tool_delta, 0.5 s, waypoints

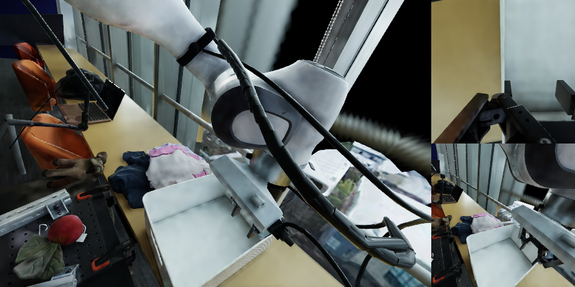R 140 349 250, -2 100 3, -56 -4 83, 54. Camera 578, 11 51 86, 98 -21 0

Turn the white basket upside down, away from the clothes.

R478469587496501499499
